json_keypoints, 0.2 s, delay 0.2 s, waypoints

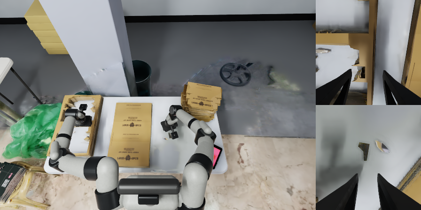R 453 -99 86, 0 1 -100, -33 94 0, 31. L 473 454 163, 26 0 -96, 0 -100 0, 51. Camera -81 -35 1260, 53 1 -85, -1 -100 -1
{"right": {"points": [453.1, -100.0, 205.8, 461.8, -123.4, 85.7, 444.8, -75.2, 86.0]}, "left": {"points": [440.8, 454.6, 279.0, 472.6, 418.8, 163.3, 472.5, 490.1, 163.2]}}

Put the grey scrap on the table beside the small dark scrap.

{"right": {"points": [454.2, -101.5, 215.7, 463.3, -126.6, 95.9, 445.5, -77.8, 95.6]}, "left": {"points": [443.4, 453.2, 280.8, 474.4, 418.2, 164.6, 474.7, 489.9, 165.2]}}
